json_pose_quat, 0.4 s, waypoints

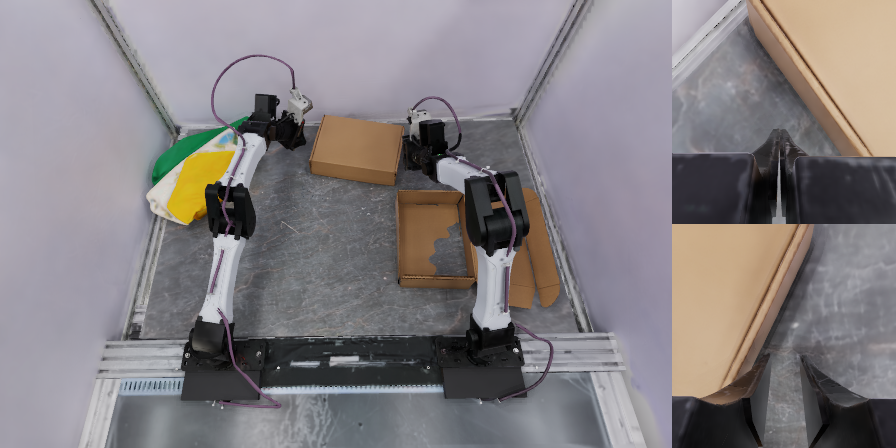R 556 -193 60, 76 20 -62, 22 -97 -4, 25. L 645 133 55, 53 -60 -60, -74 -67 2, 0. Camera -163 -2 982, 48 3 -88, -1 -100 -4
{"right": {"position": [0.556, -0.193, 0.060], "rotation": [0.067, -0.895, -0.093, -0.431], "gripper": 0.025}, "left": {"position": [0.645, 0.133, 0.055], "rotation": [0.190, 0.820, -0.358, 0.404], "gripper": 0.000}}

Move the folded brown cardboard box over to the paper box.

{"right": {"position": [0.568, -0.202, 0.064], "rotation": [0.053, -0.886, -0.089, -0.452], "gripper": 0.026}, "left": {"rotation": [0.191, 0.820, -0.358, 0.403]}}
